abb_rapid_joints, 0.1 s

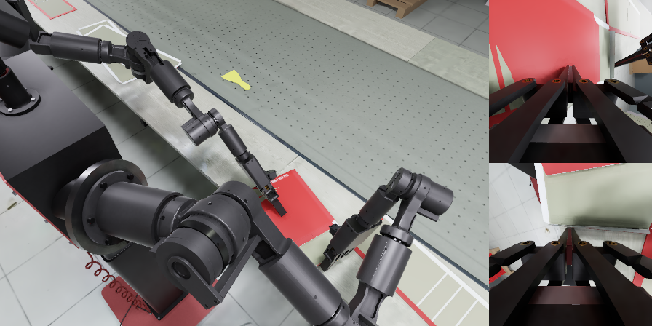R joints -107 47 134 -109 77 129 -55, 298 -539 27, -28 6 -96, 92 -26 -28, 0. L joints 1 109 5 -49 -78 27 -85, 339 -335 23, 10 -67 -74, -31 -72 61, 0. Camera -74 -587 893, 42 43 -80, 71 -70 0
T_ROB_R: MoveAbsJ [-107.2,47.1,134.2,-109.1,76.6,128.7,-54.9], vmax, fine, tool0;
T_ROB_R: g_MoveTo 0.0;
T_ROB_L: MoveAbsJ [1.3,108.6,5.3,-49.2,-77.5,27.3,-85.4], vmax, fine, tool0;
T_ROB_L: g_MoveTo 0.0;

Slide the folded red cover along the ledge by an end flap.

T_ROB_R: MoveAbsJ [-107.9,47.0,136.1,-109.1,78.1,128.9,-55.3], vmax, fine, tool0;
T_ROB_L: MoveAbsJ [1.2,108.8,5.4,-49.1,-77.6,27.7,-85.3], vmax, fine, tool0;
